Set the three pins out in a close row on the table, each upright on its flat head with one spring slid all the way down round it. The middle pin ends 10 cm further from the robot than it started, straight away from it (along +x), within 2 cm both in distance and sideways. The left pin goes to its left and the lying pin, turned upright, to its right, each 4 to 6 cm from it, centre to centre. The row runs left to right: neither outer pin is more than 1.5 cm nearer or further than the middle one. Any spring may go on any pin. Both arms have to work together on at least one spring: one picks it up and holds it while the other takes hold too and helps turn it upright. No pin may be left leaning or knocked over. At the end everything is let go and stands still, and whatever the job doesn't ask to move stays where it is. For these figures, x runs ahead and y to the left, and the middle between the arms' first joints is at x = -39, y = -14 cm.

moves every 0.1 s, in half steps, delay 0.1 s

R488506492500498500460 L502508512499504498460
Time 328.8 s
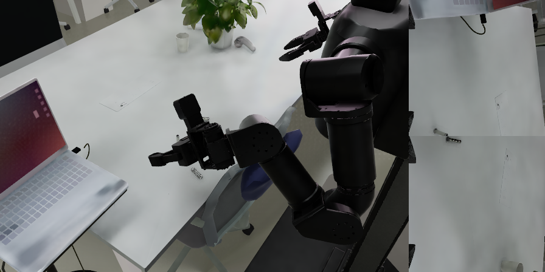C541 R573682579424559526534504594093e661669501 L473677441444557560575504566092e577669382

R476510483500494497460 L502516522496508498460
R449524462501488494460 L505534550493520498460
R425532445501484494461 L505548573492528496462
R404542426499478493476e492502535 L508566596489536493476
R396544422501476492486e485504548 L508574609487542493486e410490488
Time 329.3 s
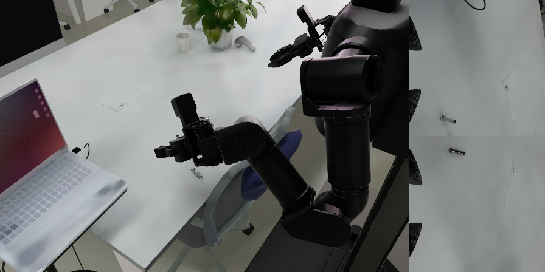C541 R564686573424562521528502596047e660670502 L474683450453561564583504556047e572669380

R393544419502474493495 L511578615488546494495e403488498
R391546416501474494500 L509578613488546494500
R392546417501474494500 L511580612491546492500
R392544420501474494500 L508580615493546495500
R393544422501474494500e431504542 L507572597495540497500
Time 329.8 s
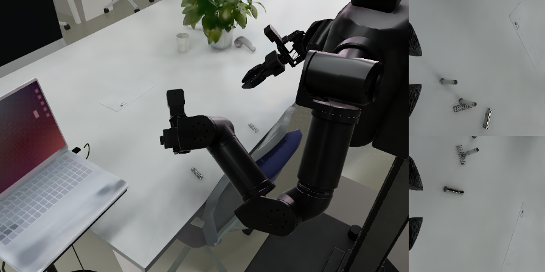C541 R535699551426567504505500600033e650672513 L477704481487569571599503515033e548666383

R393544422501474494500e427502541 L509562585496536495500
R394544423502474496500 L504542559497524497500
R392542423502474496500 L500526536497514497500
R401540425500476497500 L501512517499506498500
R409534435500480497500 L499504506
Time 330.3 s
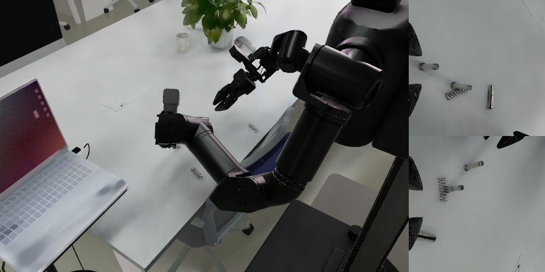C541 R511710533429570489485500599033e633672520 L478715497505571571600500492033e535664393

R439528457500486497500e448486524
R460514473500490500500e467486529
R483508498
R494502499
hold
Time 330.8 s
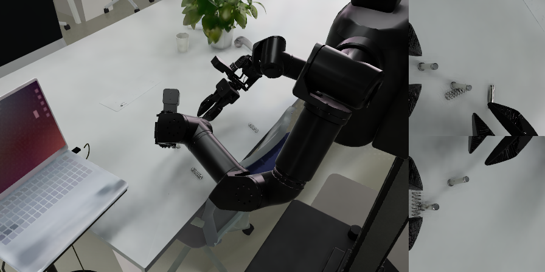C541 R497716523432571481474501596033e621670524 L478716498506571570600500492033e535664394

hold
R494504499 L499504506
R492508499 L499508508
R482520497 L498520517
R473528496 L498530523
R469536494e476490514 L501536530
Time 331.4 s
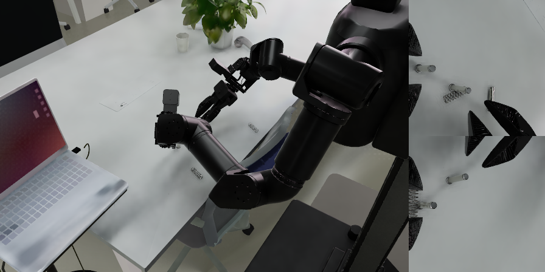C541 R494719523432570481474500596033e619669524 L478719500506571571600500492033e535665396

R468538495e472486520 L501538533
R473532501 L503532529
R477526498 L503526523
R484516493 L501516514
R490510498e491490518 L500510510
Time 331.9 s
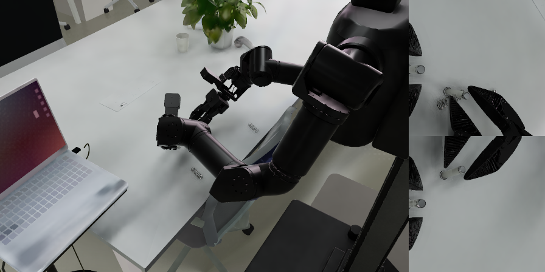C541 R488727521432570481474500596033e614667525 L478726507506571570600500492033e535666403

R494504499502500499468e496490527 L498504504500500500467
R498500507503500500468 L500502503500500500467
R500500503501500502477 L500500500500500500477
R501502502500500500491 L500500500500500500491
R502502499500500500491 L502500499500500500491
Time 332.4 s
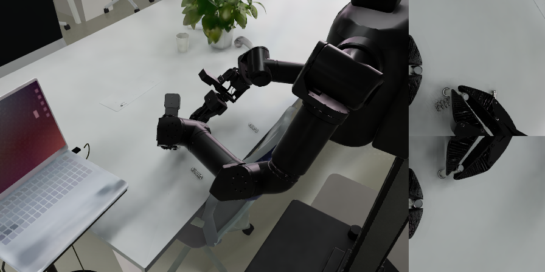C541 R487727521431570481474500596011e613666528 L478727508506571570600500492010e534666404

R502500499500500500491 L502500499500500500491
R499494498 L502494499
R494488499 L500488497
R478474505 L488478510
R462460507 L476472522
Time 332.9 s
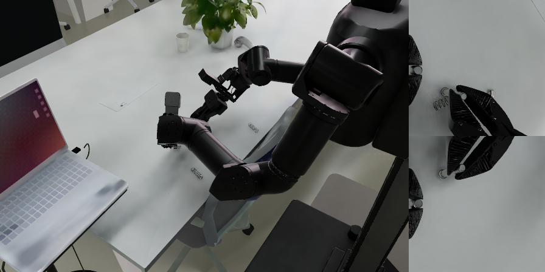C541 R486726522432571482474500597011e611665529 L478726508506571570600500492010e533665405

R440466531e441462532 L452474555
R425478553e423446539 L434484577
R425498573 L433496580
R429510562 L438506570
R456516538 L461512544
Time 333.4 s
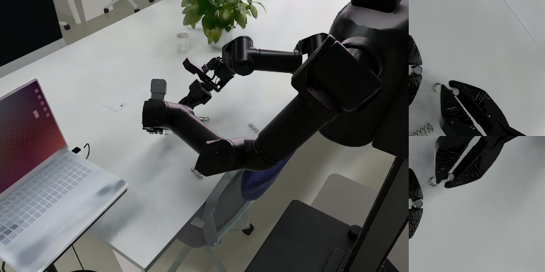C541 R471722532431570481474500596011e598656533 L465723523506571571600500492010e524658420

R478512523 L479508522
R491506505 L492506506
Re495490509 L497500503
R499496498e498492510
R499498506
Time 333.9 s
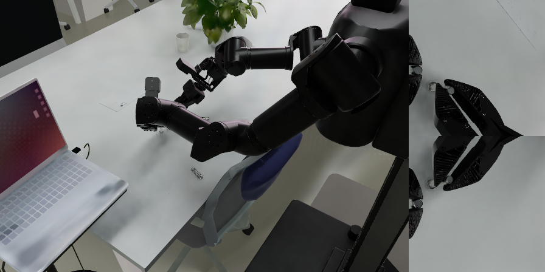C541 R467725535432570481474501597011e590651533 L461724527506571570600500492010e521653429

hold
hold
R497496497
R499498498
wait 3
R500502500 L500504500
R500506500 L500508500
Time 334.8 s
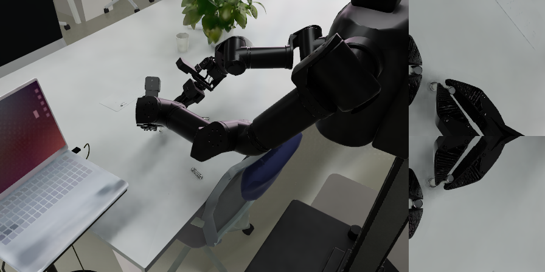C541 R466724536431570481474500596011e590651534 L461724527506571570600500492010e521653429

R500512500 L500512500
R500516500 L500514500
R500512500e493488508 L500512500
R502508499e494488512 L500508500
R501504507 Le489492493
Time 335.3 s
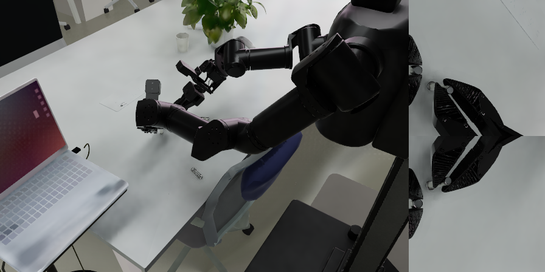C541 R466727535431570481474501596011e589650534 L461727527506571570600500492010e521652430

R502504506 Le488492492
R500502503502500499514 L497504493497502503514
R501500502502500499510 L497502497500502500510
R501500502500500500508 L497500497500500500508
Re499494508
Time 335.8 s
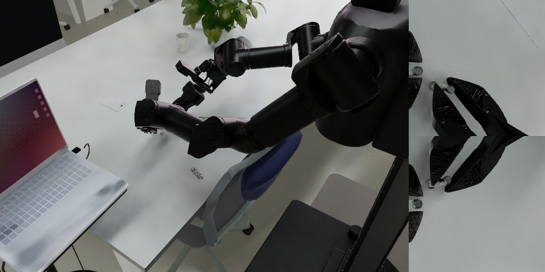C541 R466727535432570481473500596018e589649535 L461727527506571570600500491018e519651429

R503506503e499494508
R501502504 L502504496
L502504499
hold
hold
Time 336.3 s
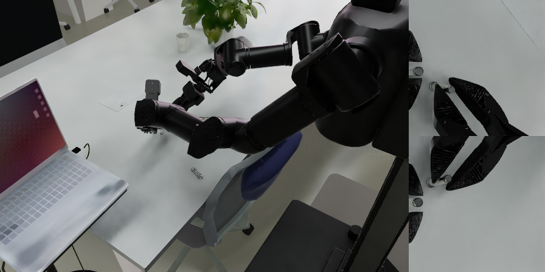C541 R466727536432570481473500596019e589648536 L461727527506571570600500492018e519651429

hold
hold
hold
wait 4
R503496500 L499494496
R505492503 L499490493
